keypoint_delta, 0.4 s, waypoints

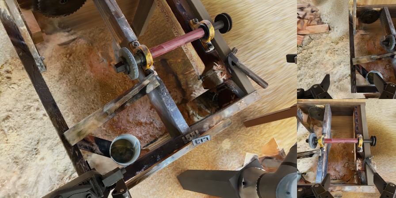R 527 453 292, -23 88 41, 86 -1 51, 88. L -20 438 -33, -26 87 41, 86 2 50, 88. Camera 866, 24 93 27, 97 -25 0

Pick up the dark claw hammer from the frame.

R537606571520517445497516477
